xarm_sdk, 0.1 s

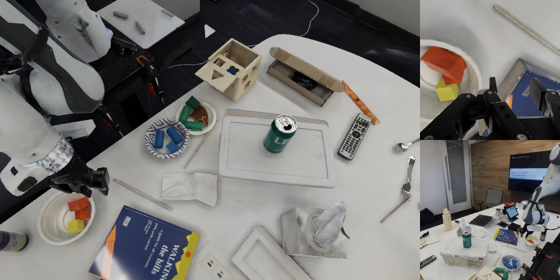R 374 -269 124, 21 -3 -98, 65 75 12, 43. Camera 693 -178 728, -30 34 -89, 74 68 1
arm.set_servo_cartesian([374.1, -268.5, 123.9, 173.1, 10.2, 137.6])
arm.set_gripper_position(419)

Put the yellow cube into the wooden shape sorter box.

arm.set_servo_cartesian([361.9, -349.1, 108.8, 172.1, 10.8, 145.3])
arm.set_gripper_position(423)
